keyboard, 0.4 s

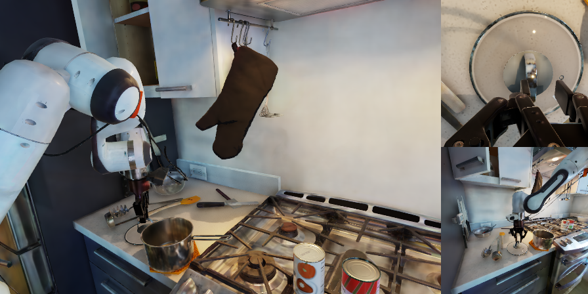R -331 496 908, -2 100 -3, 5 -3 -100, 35. Camera 568, -2 26 97, 100 8 0

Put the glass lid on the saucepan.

> f7 x1
